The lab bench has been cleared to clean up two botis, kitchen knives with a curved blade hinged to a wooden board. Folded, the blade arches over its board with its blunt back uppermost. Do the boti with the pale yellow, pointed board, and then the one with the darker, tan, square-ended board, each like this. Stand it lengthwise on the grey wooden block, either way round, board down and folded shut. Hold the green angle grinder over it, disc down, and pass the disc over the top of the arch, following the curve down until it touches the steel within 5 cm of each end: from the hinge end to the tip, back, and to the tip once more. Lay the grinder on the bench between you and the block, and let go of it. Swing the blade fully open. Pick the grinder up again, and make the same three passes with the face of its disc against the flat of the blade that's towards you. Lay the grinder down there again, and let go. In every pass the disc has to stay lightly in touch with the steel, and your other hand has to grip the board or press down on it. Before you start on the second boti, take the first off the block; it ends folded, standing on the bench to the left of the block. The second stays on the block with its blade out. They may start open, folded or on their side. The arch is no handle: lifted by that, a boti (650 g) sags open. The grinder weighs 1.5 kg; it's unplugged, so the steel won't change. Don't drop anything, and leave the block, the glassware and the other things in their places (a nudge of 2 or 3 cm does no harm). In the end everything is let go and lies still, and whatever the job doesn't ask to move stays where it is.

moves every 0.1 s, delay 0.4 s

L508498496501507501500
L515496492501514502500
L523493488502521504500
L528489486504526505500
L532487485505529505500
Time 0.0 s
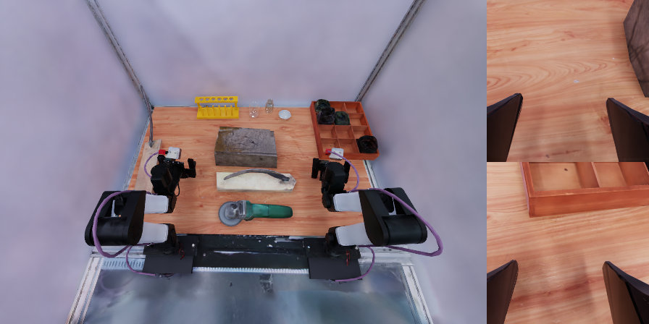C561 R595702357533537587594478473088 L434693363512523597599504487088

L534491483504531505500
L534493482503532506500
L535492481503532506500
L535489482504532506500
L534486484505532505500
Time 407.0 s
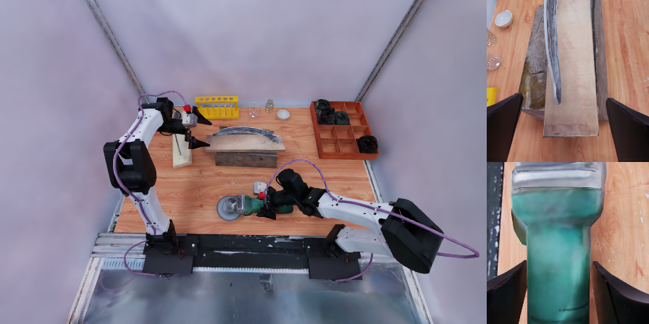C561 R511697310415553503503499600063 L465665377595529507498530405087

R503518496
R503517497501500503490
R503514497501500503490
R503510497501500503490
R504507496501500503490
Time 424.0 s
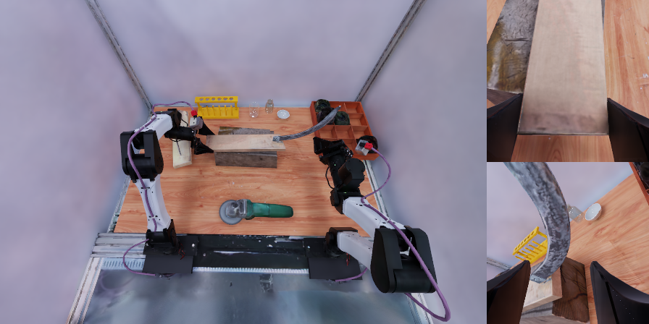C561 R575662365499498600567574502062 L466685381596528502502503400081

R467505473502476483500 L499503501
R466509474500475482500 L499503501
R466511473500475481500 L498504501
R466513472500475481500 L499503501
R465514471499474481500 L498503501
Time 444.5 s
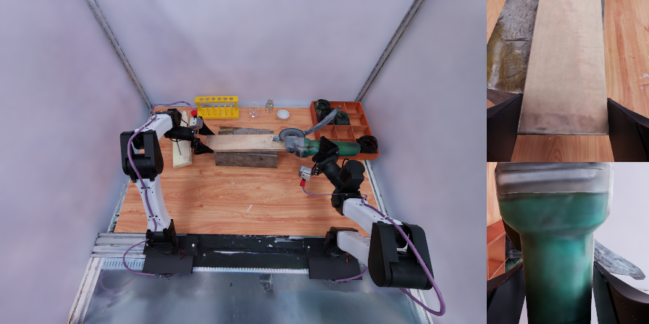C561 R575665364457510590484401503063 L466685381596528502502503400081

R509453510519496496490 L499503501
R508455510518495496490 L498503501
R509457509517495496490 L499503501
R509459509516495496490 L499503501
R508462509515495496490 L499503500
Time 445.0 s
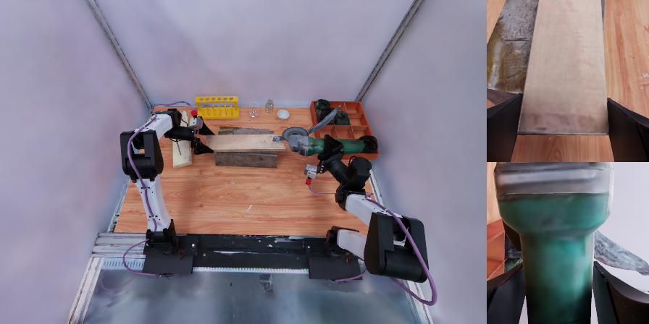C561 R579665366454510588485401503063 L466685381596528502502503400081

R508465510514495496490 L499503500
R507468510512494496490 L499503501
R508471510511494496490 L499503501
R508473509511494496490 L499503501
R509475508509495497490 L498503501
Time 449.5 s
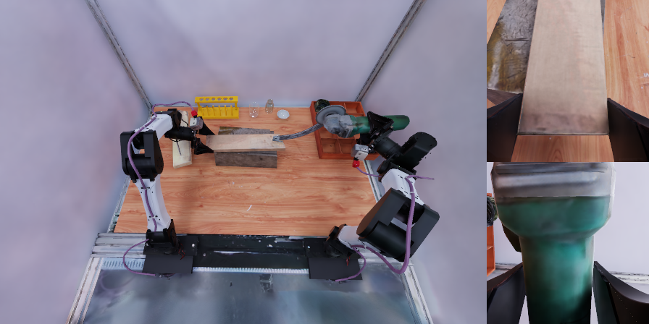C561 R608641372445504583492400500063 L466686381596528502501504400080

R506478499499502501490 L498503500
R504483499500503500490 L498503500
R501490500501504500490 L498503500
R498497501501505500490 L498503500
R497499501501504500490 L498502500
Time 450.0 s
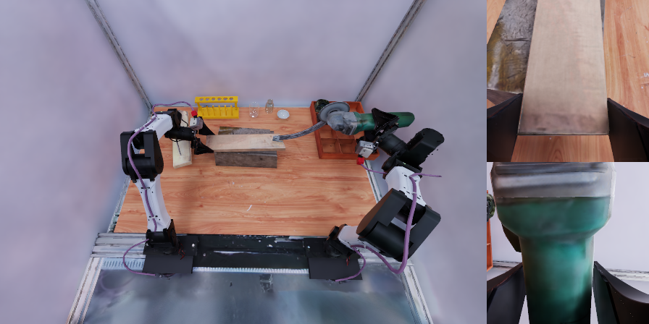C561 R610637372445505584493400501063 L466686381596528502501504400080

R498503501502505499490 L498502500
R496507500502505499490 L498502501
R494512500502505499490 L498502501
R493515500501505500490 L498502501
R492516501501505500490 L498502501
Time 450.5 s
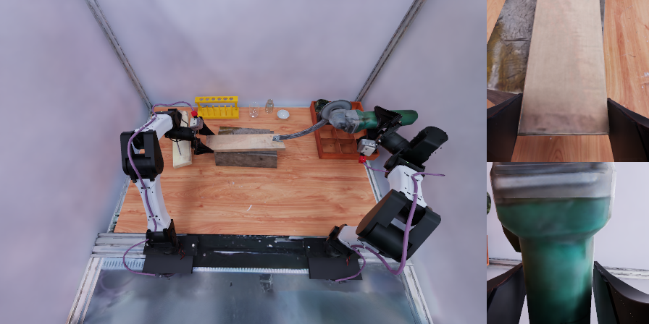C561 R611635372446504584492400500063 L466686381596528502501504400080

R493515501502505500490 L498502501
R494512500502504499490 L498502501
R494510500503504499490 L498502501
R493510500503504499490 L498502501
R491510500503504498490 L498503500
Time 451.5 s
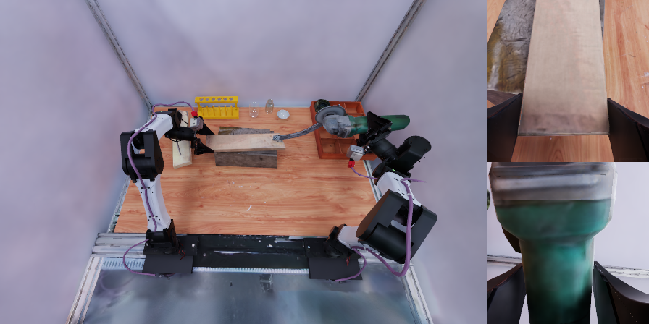C561 R608641372450502587488401495063 L466686381596528502501504400080

R492507499504503497490 L498502501
R490505499505503496490 L498503501
R488505499505503496490 L498502501
R487506499505503497490 L498503500
R487506499505503497490 L498502501
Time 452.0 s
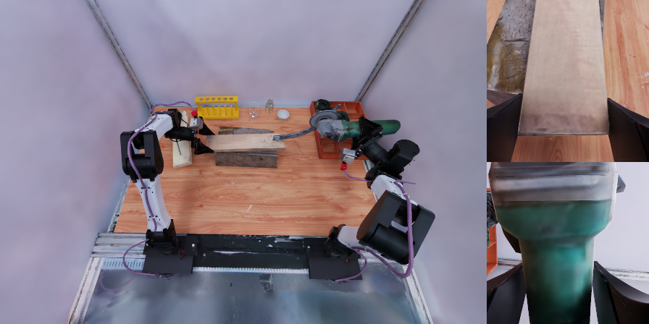C561 R604648372451503587489401497063 L466686381596528502501504400080

R490503499506503497490 L498502500
R489500498506503496490 L498503500
R489497498507503496490 L498503500
R487497498507503496490 L498503500
R486497498508503496490 L498503500
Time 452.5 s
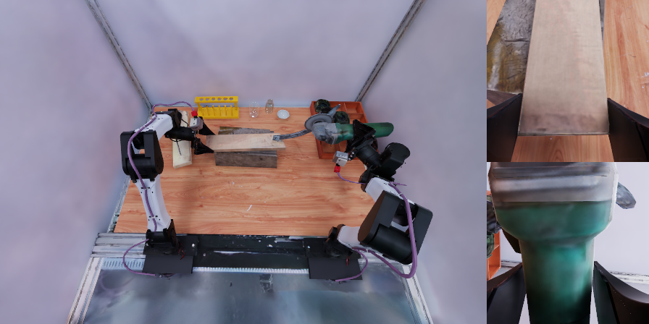C561 R600652372451504587488401497063 L466686381596528502501505400080

R485495497508503496490 L498503500
R486493497509503496490 L498503500
R488491497509503496490 L498502500
R488487496510503496490 L498503500
R488485496511503496490 L498502500
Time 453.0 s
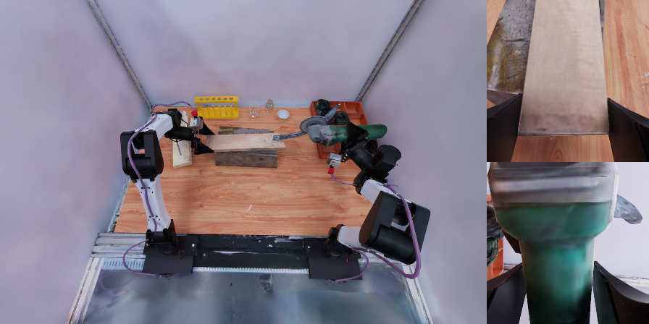C561 R596655372452504588487401497063 L466686381596528502501505400080

R486483496511503496490 L498502500
R486482496512504496490 L498503500
R485480495512504496490 L498502500
R486479495513504497490 L498502500
R487478495513504497490 L498502500
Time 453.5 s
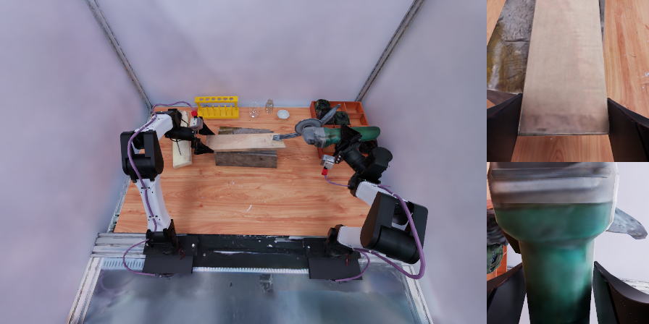C561 R592657372453504588486401497063 L466686381596528502501505400080

R491476495513503497490 L498503500
R492472493514504497490 L498503500
R492469491516505497490 L498503500
R490468490516507498490 L498503500
R488466490517507498490 L498503500
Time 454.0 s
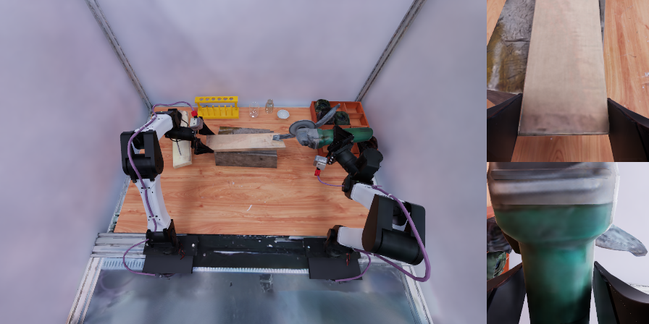C561 R586659372454505588486401498063 L466686381596528502501505400080

R488464490518507499490 L498502500
R490463490518507499490 L498502500
R493462489519508500490 L498503500
R496461490519507500490 L498503500
R497460488519508500490 L498503500
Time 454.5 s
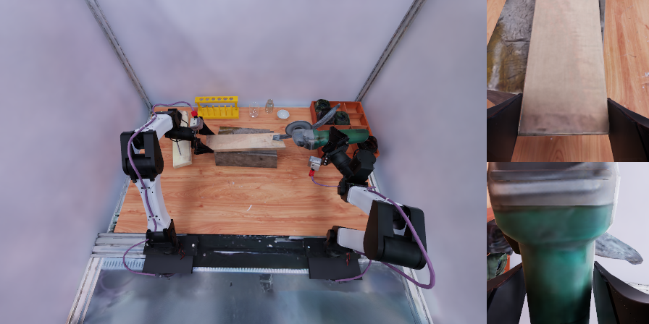C561 R582660371457505590485401498063 L466686381596528502501505400080

R497458487520509501490 L498502500
R496457485520510502490 L498503500
R495456484520510502490 L498502500
R496456484520510503490 L498503500
R498457483520511503490 L498503500
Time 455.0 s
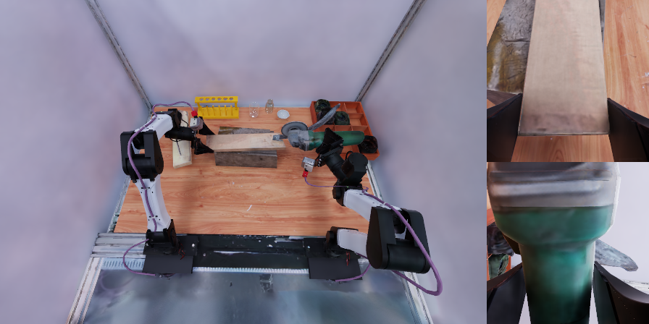C561 R578660370461505592484401498063 L466686381596528502501505400080

R499459484519511504490 L498503500
R499461484519511504490 L498502500
R500461483519511505490 L498503500
R501460483519511505490 L498502500
R507458487519508505490 L498502500
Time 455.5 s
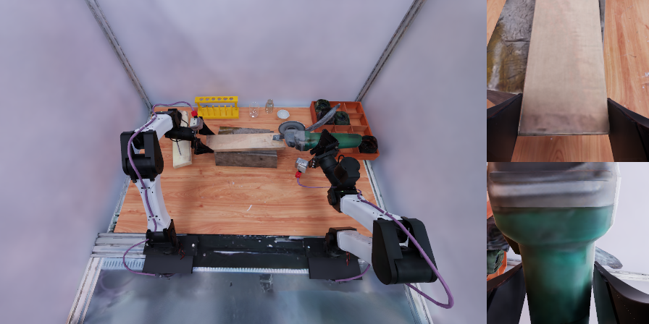C561 R574658367468501595483402495063 L466686381596528502501505400080

R513455492520505505490 L498503500
R518455495520502506490 L498502500
R516456496520501505490 L498503500
R513457497519499505490 L498502500
R510458498519498504490 L498503500
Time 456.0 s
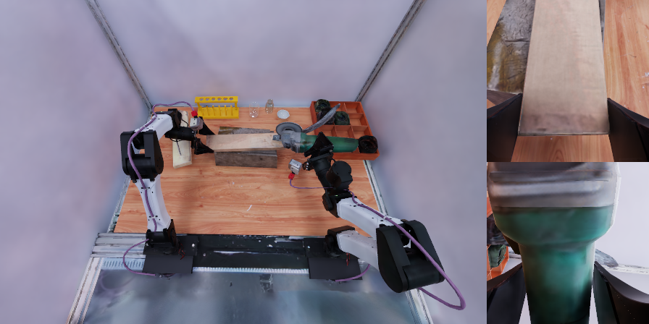C561 R571659365474501596482402496063 L466686381596528502501505400080

R510459499518497503490 L498503500
R509460500518496502490 L498502500
R509459501518496502490 L498503500
R508458503518495501490 L498503500
R507456504518495501490 L498503500
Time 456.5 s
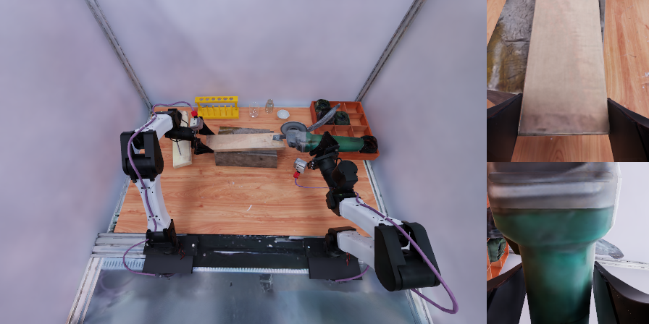C561 R576659365474501597483402497063 L466686381596528502501505400080

R504453503520495501490 L498503500
R503450504520495500490 L498502500
R502448505520494500490 L498502500
R503447506520493500490 L498502500
R505447508519493500490 L498502500
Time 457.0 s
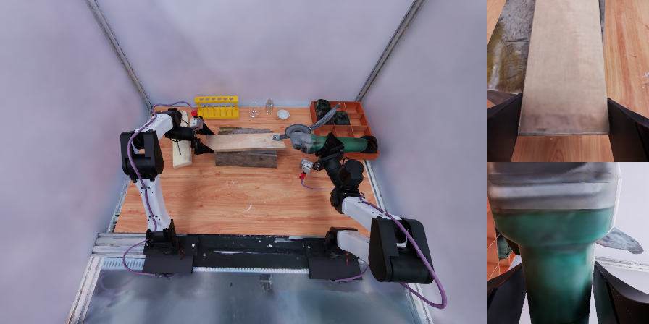C561 R582663366473506596484401501063 L466686381596528502501505400080

R505449509518493499490 L498503500
R505452509517493499490 L498502500
R504456509516493499490 L498502500
R503460508514493498490 L498503500
R504461507514494498490 L498503500
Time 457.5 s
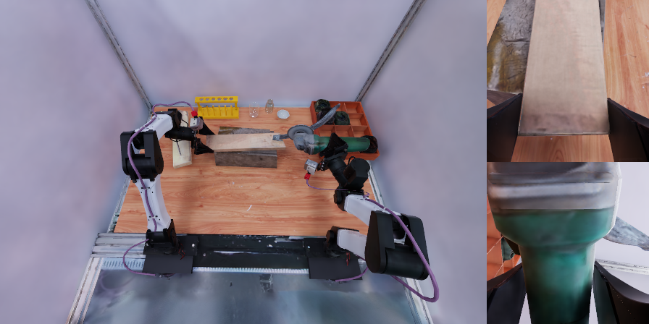C561 R585664367469507595485401502063 L466686381596528502501505400080

R505460506514494498490 L498502500
R507460507513494499490 L498502500
R508462507512495499490 L498503500
R508464507511495499490 L498502500
R508468506510495499490 L498502500
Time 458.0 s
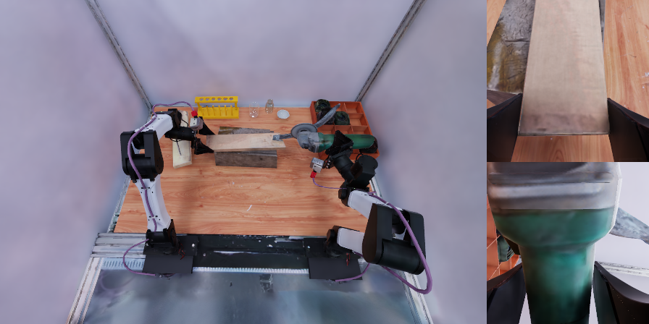C561 R589663369465506593486401501063 L466686381596528502501505400080

R507472506508495499490 L498502500
R507472505508496499490 L498502500
R507471505508497499490 L498502500
R507470504508498499490 L498502500
R508469504508498499490 L498502500
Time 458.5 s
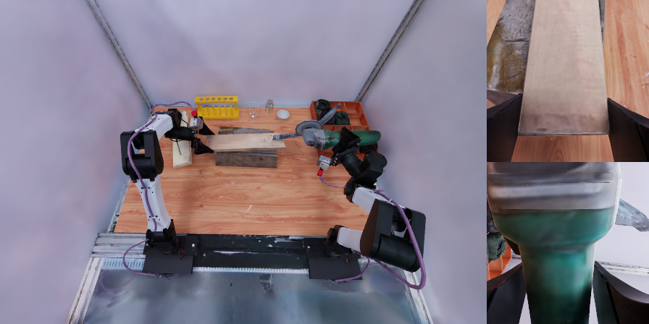C561 R593659370462504593486401498063 L466686381596528502501505400080

R509470504507499499490 L498503500
R510469503507499499490 L498502500
R509469503507499499490 L498503500
R506470503508499499490 L498503500
R505469502508499499490 L498503500
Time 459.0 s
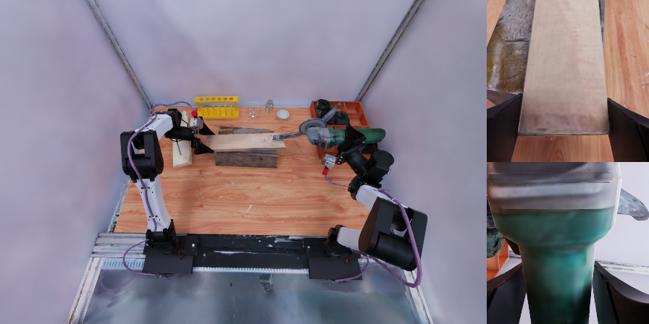C561 R597657370461504592487401498063 L466686381596528502501505400080

R505467502508498499490 L498502500
R506466502507498499490 L498502500
R508464502508499499490 L498503500
R509463502508500499490 L498503500
R508463501508499499490 L498502500
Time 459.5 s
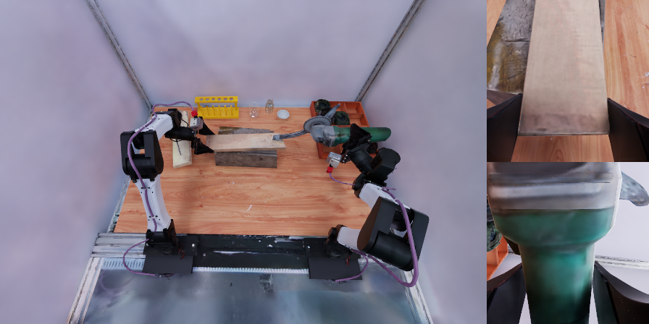C561 R600655371462504593488401499063 L466686381596528502501505400080

R507464501507499499490 L498503500
R506463501507499498490 L498503500
R505462501507499498490 L498502500
R505462500507500498490 L498503500
R506460500508500498490 L498503500
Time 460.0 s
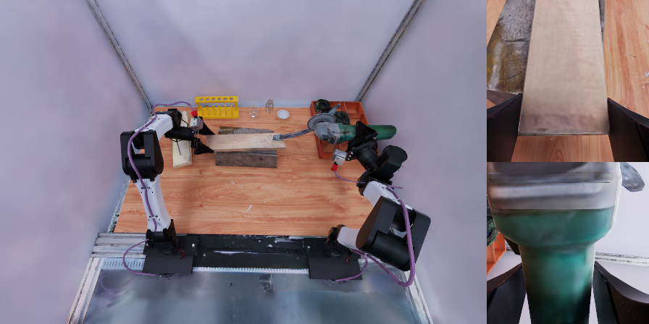C561 R604652371462503593489401499063 L466686381596528502501505400080

R507459499508501498490 L498502500
R507458499508501498490 L498502500
R507458499508501498490 L498503500
R505461499508501498490 L498503500
R505461499508501497490 L498502500
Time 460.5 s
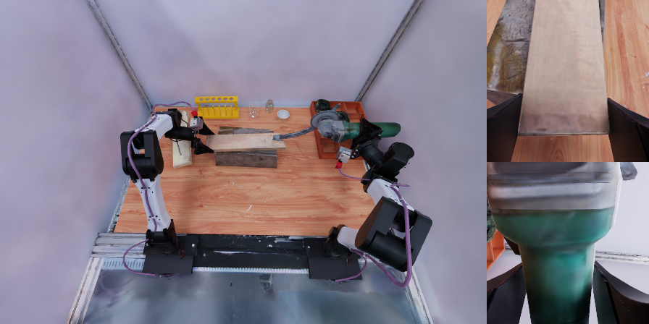C561 R606649371462504592491400501063 L466686381596528502501505400080

R505461499507501497490 L498502500
R506459499506501497490 L498502500
R507457499507501497490 L498503500
R507456498507501496490 L498502500
R506457498507501496490 L498502500
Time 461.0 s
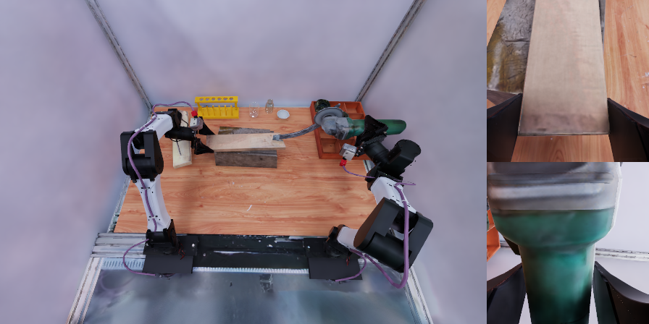C561 R608645371462504593492400500063 L466686381596528502501505400080

R506459498506501496490 L498502500
R503463498507501496490 L498502500
R504463498506501496490 L498503500
R504463498506501497490 L498502500
R505463499506501497490 L498502500
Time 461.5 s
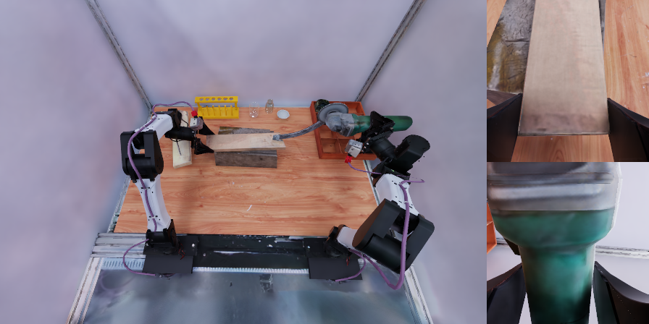C561 R611640372463504593492400501063 L466686381596528502501505400080

R504465494506501496490 L498502499
R502469490506501496490 L498502499
R500473487506501496490 L498502499
R498475485506500496490 L498502500
R495477484506499496490 L498502499
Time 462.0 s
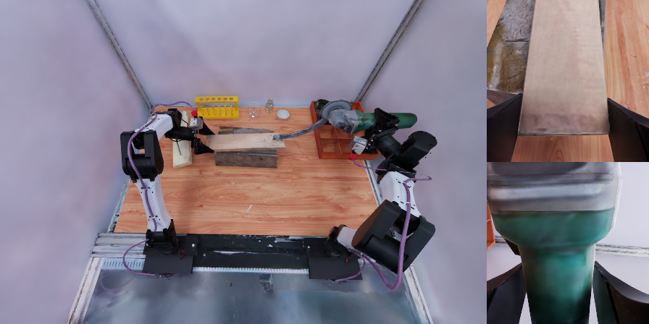C561 R612637372463505593493400503063 L466686381596528502501505400080

R493482484505498497490 L498502500
R493488484503498498490 L498502500
R493493485502498499490 L498502500
R494499487 L498503499
R496503488 L498503499498500502490
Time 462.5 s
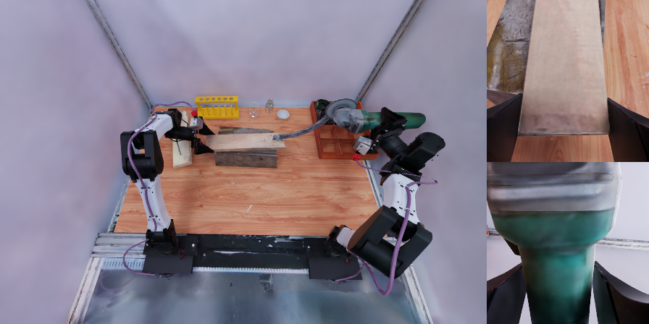C561 R615632368466503594492400500063 L466686381596528502501505400080

R497507488 L498503500498500502490
R498509490 L498502500498500502490
R498508493 L498502500
R498507496 L498502500
R499507498 L498502500
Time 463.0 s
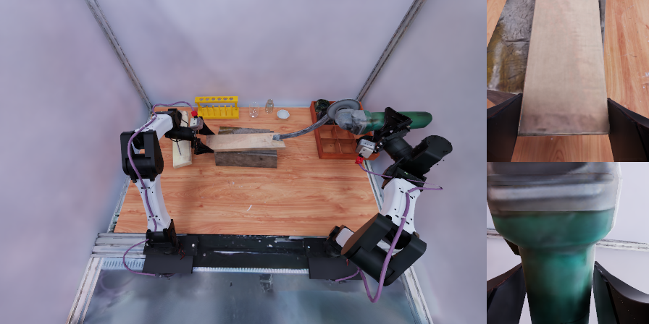C561 R613628364464501593489401497063 L466686381596528502501505400080

R499507498 L498502500
R499507498 L498502500
R500506498 L498502500
R500503499 L498502500
L498502500
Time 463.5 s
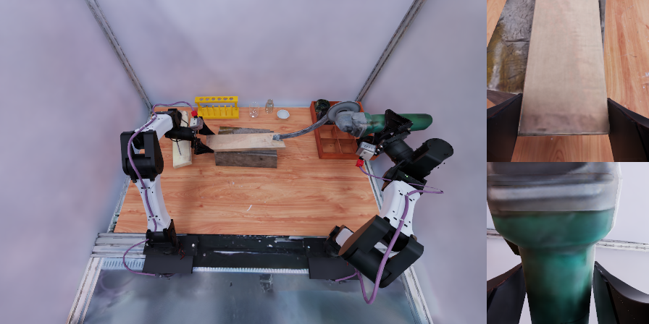C561 R613629362464501593489401497063 L466686381596528502501505400080

L498502500
L498502500
R490500492496499501490 L499487502500499497514
R480501485491499501490 L500472503502498493508
R480501485491499501490 L500471504502498492508
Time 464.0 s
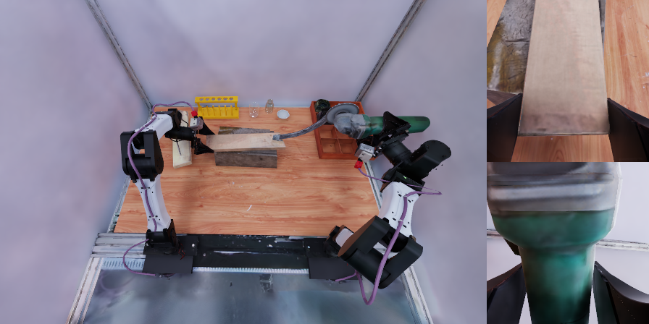C561 R613631362463502593490401498063 L466686381596528502501505400080

R472502482489497501490 L500470504502498492500
R469503481486496502490 L500470503501498492500
R464504480483496503490 L501470503502498492500
R458502477482495503490 L501461503502498492500
R453499475483493503490 L501452503502499492500
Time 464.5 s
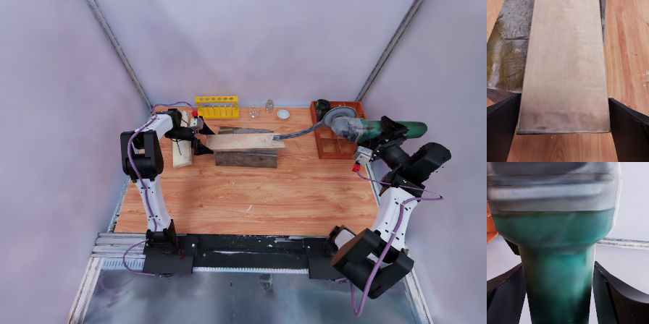C561 R609632357465507594493400505063 L466686381596529502501505400087

R452499474483492503490 L501444502502498492500
R451501475483491505490 L501435501502498492500
R450502477482491506490 L501434498501498492500
R453501481484492506490 L501430497502498492500
R452501483484492508490 L496430495502498493500
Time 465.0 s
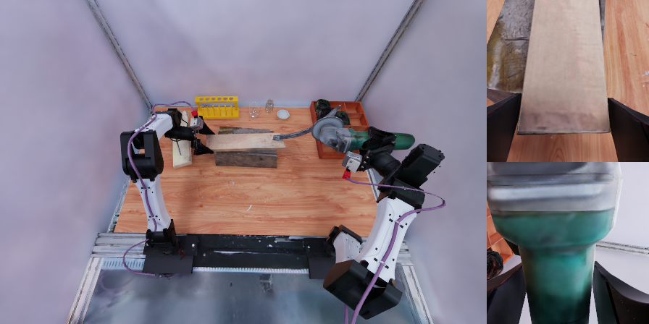C561 R598636348466525591498403526063 L466685382596529502501505400087

R452499485484493510490 L491434491502498493500
R458496489486495510490 L489439490502498494500
R457494491485496510490 L480448486502497495500
R458494493485497511490 L472454484502496496500
R461492496487498510490 L471458483503496497500
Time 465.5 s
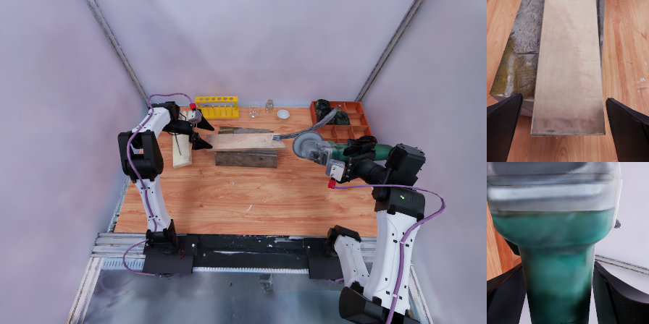C561 R580642338459546579499413550063 L466675382596529502500505400087

R459495497485498511490 L472461484503495498500
R459498497483499511490 L476463483504494498500
R462497499485500510490 L482463484504494498500
R459497496484499510490 L485464485504494498500
R457498494483499510490 L487467487503495499500
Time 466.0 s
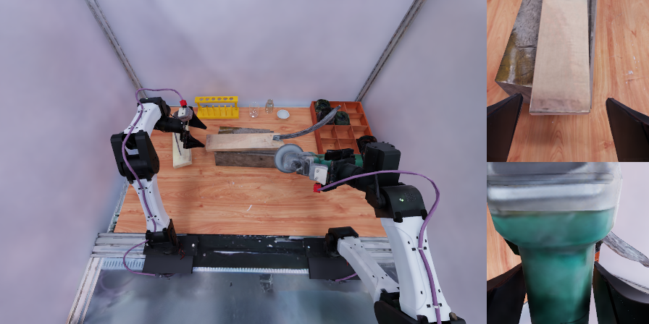C561 R566646331452558566501425567063 L458671379595531503502504400087

R461496495485499509490 L491471489502495498500
R457498493484498509490 L494472490502496497500
R456500491482498509490 L497470492502496496500
R460499492484499508490 L499468495503496495500
R456501489481498508490 L500467495503496495500
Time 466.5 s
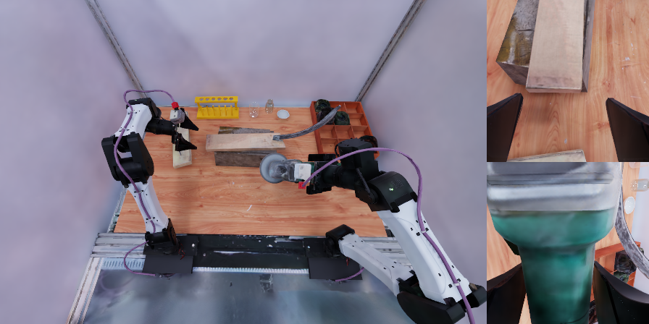C561 R554652326447569550503443582063 L451670376594535507505507400087

R454503486480497509490 L500467495503496495500
R456500487482497509490 L500467496503496495500
R454504485480496509490 L500468496503496495500
R450507482479495510490 L502475497501497494500
R448507482479495511490 L503484499500498495500
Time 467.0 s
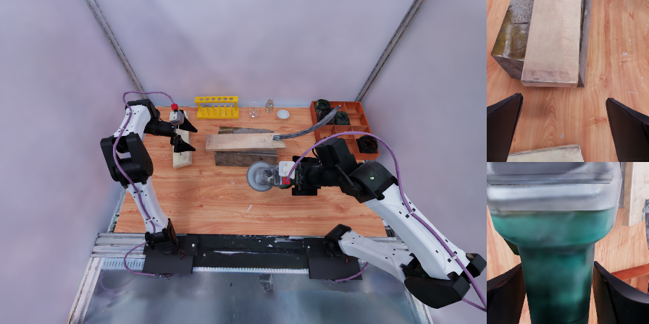C561 R543657321445576534505462592063 L449671375593536506505506400087

R447512481481494512490 L503493502499499496500
R448518480481494512490 L502498504
R453523479482494511490 L501499504
R459536479483494509490 L500502503
R467546478485493506490 L500504502
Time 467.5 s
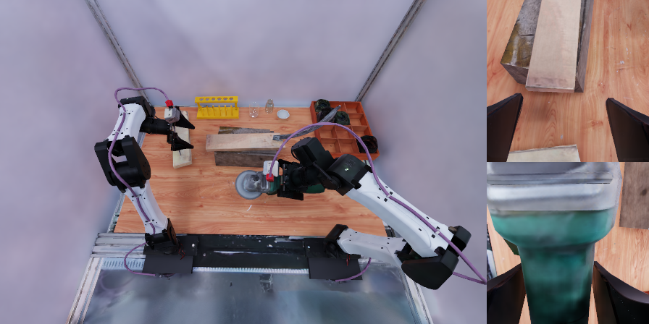C561 R532663317444581519507482598063 L449663373594533510508508401087

R473543479487494505490 L500505502
R475542481490494506490 L500505501
R474539484492494507490 L500505501
R473536486494494508490 L500505501
R476525487494493507490 L499505501
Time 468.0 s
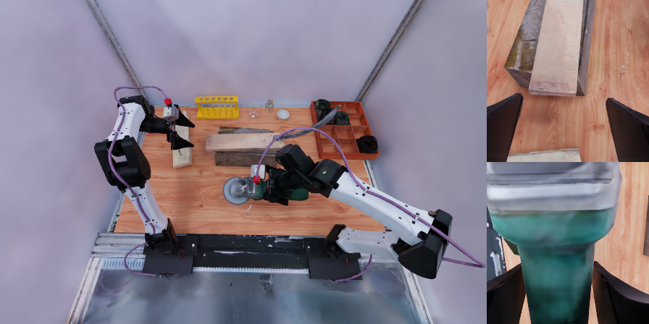C561 R522674314439579511508492599063 L449661374594532511508509401087

R478521488494494506490 L499504501
R479518488495494506490 L499503501
R480519488495494506490
R482520487494494505490
R486520486494494503490
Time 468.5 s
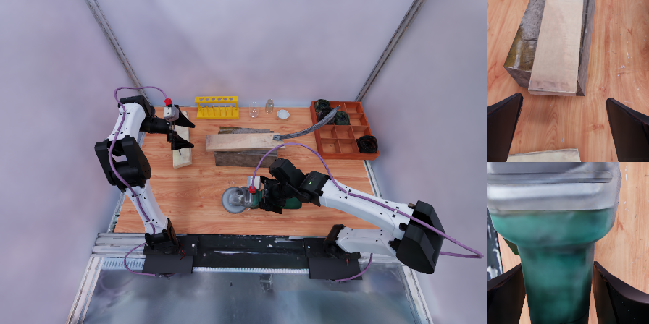C561 R519688312439579508508496600063 L449662374594531510508508401087

R487514487494494503490
R487512487494494504490
R487511487495494504490
R487512487495494504490
R488515485494494503490
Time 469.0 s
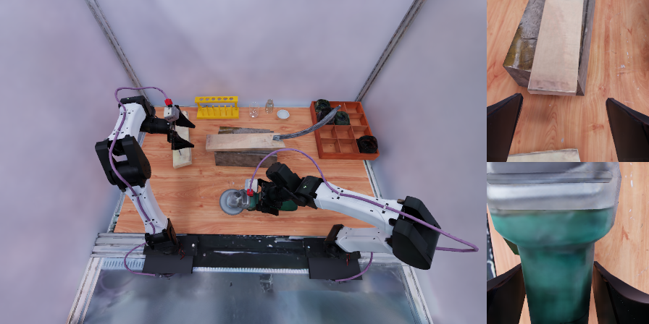C561 R517694312437577509508495600063 L449663374594531510508508401087

R489514485494494502490
R489512486494494502490
R490508487494495502490
R490506488494495502490
R490505488495495503490
